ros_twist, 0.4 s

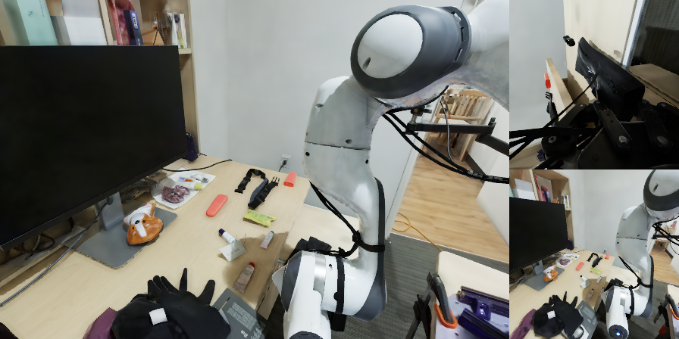R 431 -157 -58, 34 -83 -45, -17 41 -90, 40. Camera 267 386 550, 48 -74 -46, -82 -57 5

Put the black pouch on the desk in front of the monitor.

twist: {linear: {x: 0.010, y: -0.027, z: 0.190}, angular: {x: 0.01, y: 0.00, z: -0.01}}
gripper: {position: 0.000}
